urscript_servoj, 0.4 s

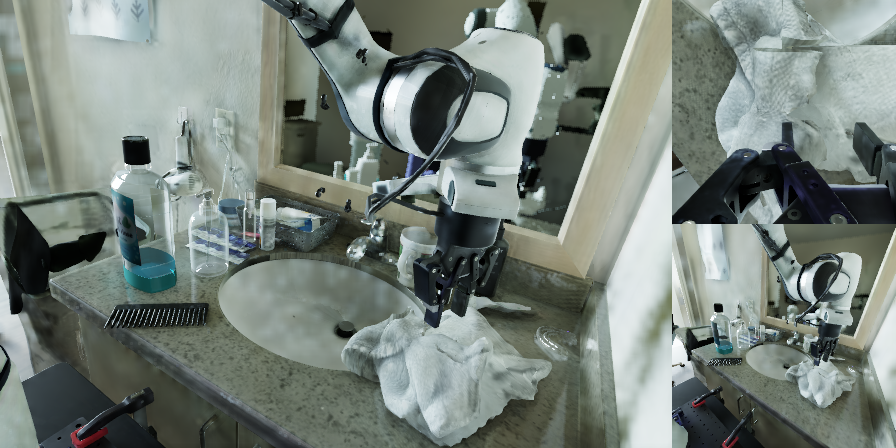R joints -22 1 -11 -131 -2 133 83, 439 -280 120, 0 -2 -100, 91 -42 0, 49. Camera -37 -360 427, 80 45 -39, 52 -85 10
servoj([-0.3758, 0.0253, -0.1863, -2.2808, -0.0309, 2.3132, 1.4426])
rq_move(113)

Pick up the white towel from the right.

servoj([-0.3788, 0.0930, -0.1809, -2.3159, 0.0074, 2.4125, 1.4361])
